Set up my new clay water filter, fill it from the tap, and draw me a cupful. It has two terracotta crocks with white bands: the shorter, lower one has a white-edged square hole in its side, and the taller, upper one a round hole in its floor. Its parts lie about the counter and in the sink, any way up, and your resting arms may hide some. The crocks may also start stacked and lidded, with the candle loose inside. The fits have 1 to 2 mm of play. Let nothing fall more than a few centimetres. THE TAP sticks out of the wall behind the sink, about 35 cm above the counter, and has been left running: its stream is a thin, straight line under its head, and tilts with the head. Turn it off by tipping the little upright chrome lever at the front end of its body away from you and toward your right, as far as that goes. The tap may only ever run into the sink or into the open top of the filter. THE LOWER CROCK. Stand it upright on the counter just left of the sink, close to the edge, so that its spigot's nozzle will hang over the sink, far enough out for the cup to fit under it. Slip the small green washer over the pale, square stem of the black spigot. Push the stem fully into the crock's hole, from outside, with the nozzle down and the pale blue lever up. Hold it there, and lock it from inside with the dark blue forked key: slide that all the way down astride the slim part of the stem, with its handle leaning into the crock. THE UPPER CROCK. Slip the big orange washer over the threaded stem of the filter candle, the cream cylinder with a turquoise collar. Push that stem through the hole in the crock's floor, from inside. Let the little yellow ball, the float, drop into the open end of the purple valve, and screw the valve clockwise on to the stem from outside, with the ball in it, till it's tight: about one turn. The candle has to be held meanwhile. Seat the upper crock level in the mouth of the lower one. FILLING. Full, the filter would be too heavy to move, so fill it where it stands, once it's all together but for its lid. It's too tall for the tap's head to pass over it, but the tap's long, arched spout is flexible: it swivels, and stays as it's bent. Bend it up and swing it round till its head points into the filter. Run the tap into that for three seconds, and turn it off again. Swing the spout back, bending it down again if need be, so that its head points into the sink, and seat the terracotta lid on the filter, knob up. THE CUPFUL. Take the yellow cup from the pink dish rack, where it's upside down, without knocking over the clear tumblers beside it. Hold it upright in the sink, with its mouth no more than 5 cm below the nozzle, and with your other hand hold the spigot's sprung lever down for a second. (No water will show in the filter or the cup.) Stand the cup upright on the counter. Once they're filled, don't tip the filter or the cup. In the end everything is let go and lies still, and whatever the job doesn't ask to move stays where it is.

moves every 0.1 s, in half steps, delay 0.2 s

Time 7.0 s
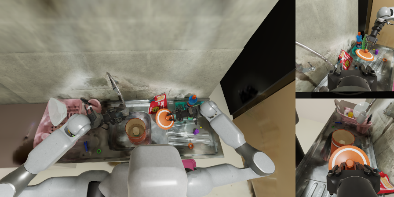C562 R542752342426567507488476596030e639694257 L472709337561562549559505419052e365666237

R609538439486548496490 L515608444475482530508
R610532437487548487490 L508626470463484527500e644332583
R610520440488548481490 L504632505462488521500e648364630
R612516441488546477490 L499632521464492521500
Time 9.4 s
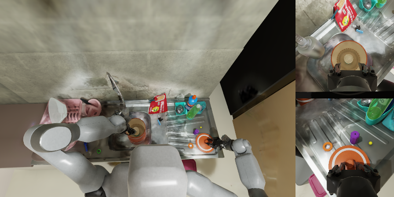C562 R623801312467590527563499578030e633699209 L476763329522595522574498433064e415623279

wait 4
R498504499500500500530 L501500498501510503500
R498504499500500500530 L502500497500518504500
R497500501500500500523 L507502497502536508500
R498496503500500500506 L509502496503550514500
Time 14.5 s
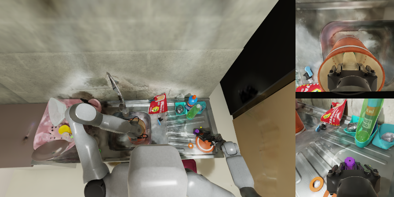C562 R606803334456569557579500562033e632710209 L480795334498597525400499494048e422656315

L501500498500500500491
hold
hold
hold
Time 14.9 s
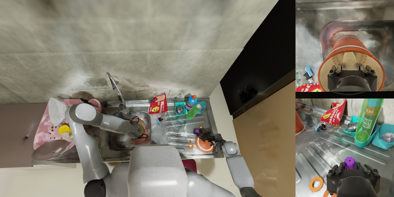C562 R606803334456569557579500562033e632710209 L480795334498597525400499494048e421656314

hold
L500498500
L500496500
L500490500
L499484502e474510496
L501488503e472516497
L502490501
L502488501
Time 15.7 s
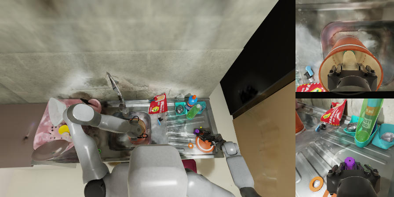C562 R606803334456569557579500562033e632710209 L480793334498597525400499494048e419656314

L499486502
L501484503
L499482502e482504494
L499486502e481508496
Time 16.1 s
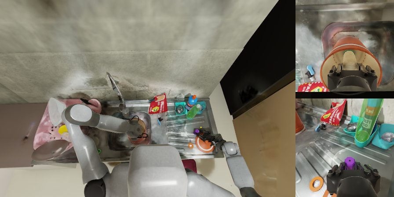C562 R606803334456569557579500562033e632710209 L480791334498597524400499494048e417657313

L501492503
L500496500
L499496502
L498496503
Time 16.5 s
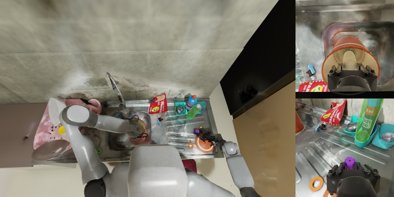C562 R606803334456569557579500562033e632710209 L480789334498597524400499494048e414657312

L500496504
L500498504
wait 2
R500492500 L499488502
R500484500 L499476502
R501468505504494493490 L501450498
R501458510510490487490 L501430498
R504466521522478471490 L497404501502504485490
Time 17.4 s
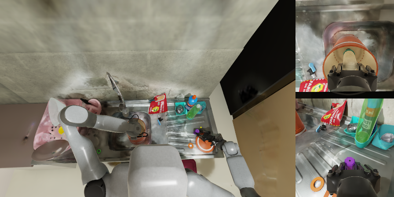C562 R606802334456570556579500562033e632710209 L480787334498597525400499494048e414656311

R505482526532466458490 L488392500502508473490
R502494527534460455490 L480384498503508464490
R501498529532460454490 L480382498504510458490
R502504527531460456490 L476392493503506455490
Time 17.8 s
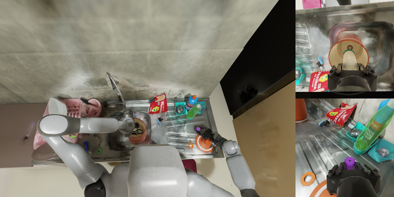C562 R608796338462569561561470573033e632708208 L478766334510596524401511498048e396650294

R502506527533458457490 L476402486500504453490
R509510524533456457490 L481444465489490449490
R510510522532456458490 L485480451478476443490
R513508524533456459490 L490504438470474440490
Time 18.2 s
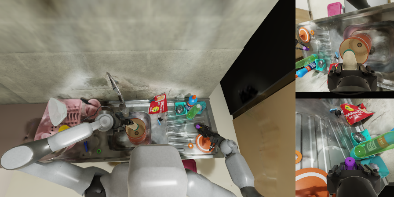C562 R609796344465566566522437574033e633707210 L474745332542588524410543501048e370664264

R515508525533456459490 L494502440470472440490
R518508525532456461490 L495504446471472443490
R518506525531454463490 L500504449472472441490
R522506522530454465490 L509506457469472442490
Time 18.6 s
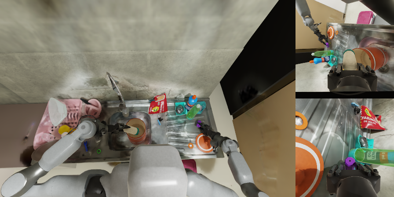C562 R612798348462560570477420556033e635707215 L472743321570568520437573474048e360695237

R523506523531452463490e521476566 L517506464468474441490
R525506520530452462490e522466576 L536500475465480442490
R522512513526448460490 L551496484463484441490
R524516510525448462490 L561498495460490446490
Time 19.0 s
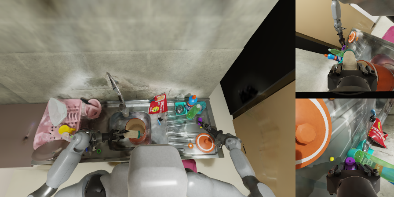C562 R617798353453555569441422522033e638705225 L474743314589539524477583449048e367720216

R529514510525448462490 L567500500458494449490
R528514507524448460490 L558504511460496462490e482500566
R528512507524446460490 L551508516462498470490e499534556
R527510505524446460490 L559504533455496471490
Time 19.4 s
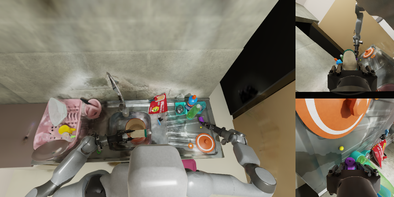C562 R621799355444555561421441481033e640699241 L486741314597511524511567427048e367722219

R530512504522446459490 L569506544446494470490
R528510503523446462490 L589510534442490472490
R530512504521444461490 L604512525443486475490
R528518503519448465490 L619518511454484487490
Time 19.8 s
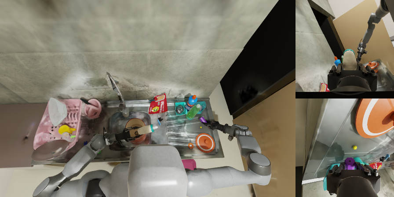C562 R626800356438561549425471441033e639695257 L499743321596500528526533409048e371736230

R526520506517454468490 L627524506463484499490
R516530500508474479490 L626532508473488507490
R506534501502490492490 L619542515479492511490
R502530497 L611556524483494513490
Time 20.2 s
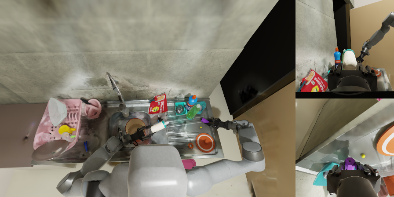C562 R631803357439570538445497416033e637694270 L522750326592507539539502408048e388759236

R502524497 L610564526486494512490
R500510500e501510494 L608570525491494511490
Re504508489 L608576522492494509490
R501496503 L603582522495496509490
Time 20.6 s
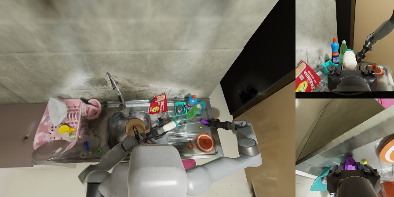C562 R631808357439571536448498415033e635696275 L544762332588520543545496411048e410773248

L602586521496496507490
L598590523500496504490
L597594521501498503490e566504542
L589600523502498504490e558498546
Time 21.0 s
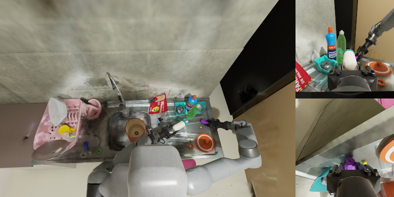C562 R631808356439571536448498415033e636697273 L565777337585525546548496413048e428779254

L586600523505498503490
L553580513
Re504506489 L521562503
Re504508489 L502544504e494494522
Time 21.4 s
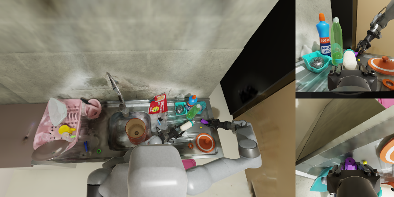C562 R631808357439571536448498415033e636697273 L582795341585524548550498413048e441779261

L504536498e490492524
R503504495 L501528498
L501520498
L501506498
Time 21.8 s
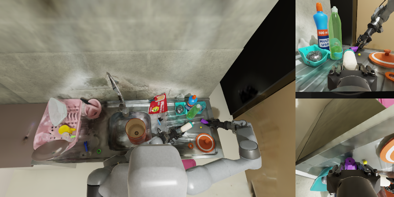C562 R631808357439571536448498415033e636697272 L583803342584525548550499413048e441778264

Le497496510
L504498498e497496510
hold
hold
